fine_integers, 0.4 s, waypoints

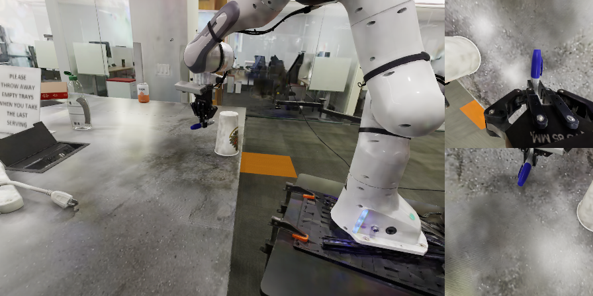R 601 -192 56, -1 0 -100, 97 -25 -1, 15. Camera 148 643 358, 36 -84 -39, -91 -42 5
60103,-19190,5633,-24761,-19250,97,1524

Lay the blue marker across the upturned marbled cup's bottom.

51439,-14098,16856,-24903,-19012,96,5
